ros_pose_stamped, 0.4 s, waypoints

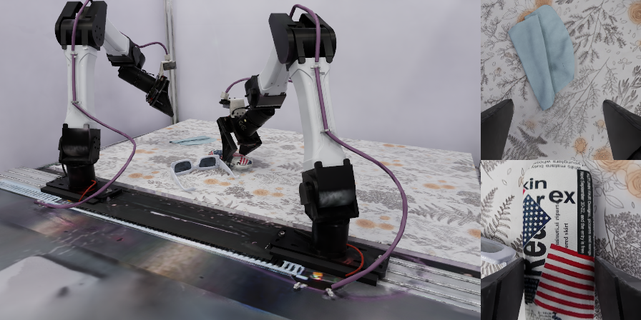R 338 68 36, 20 71 -67, 93 -35 -9, 61. L 426 355 126, 55 -62 -55, -74 -67 2, 80. Camera -578 -427 383, 84 43 -33, 46 -89 0
right_pose: {position: {x: 0.3380, y: 0.0675, z: 0.0363}, orientation: {x: -0.760, y: -0.507, z: -0.310, w: 0.263}}
right_gripper: {position: 0.0613}
left_pose: {position: {x: 0.4261, y: 0.3550, z: 0.1260}, orientation: {x: 0.808, y: -0.352, z: 0.428, w: 0.199}}
left_gripper: {position: 0.0797}

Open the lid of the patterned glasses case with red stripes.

right_pose: {position: {x: 0.3440, y: 0.0628, z: 0.0853}, orientation: {x: -0.732, y: -0.546, z: -0.296, w: 0.281}}
right_gripper: {position: 0.0207}
left_pose: {position: {x: 0.4016, y: 0.2867, z: 0.1167}, orientation: {x: 0.747, y: -0.399, z: 0.457, w: 0.273}}
